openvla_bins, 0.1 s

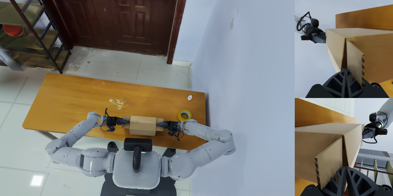R 81 196 1327, -93 -3 36, -31 -47 -83, 0. L -150 184 1330, 94 10 34, -35 43 83, 0. Camera 1406, 2 -48 -88

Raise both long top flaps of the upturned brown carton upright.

127 128 128 128 128 128 0 129 129 128 128 128 128 0
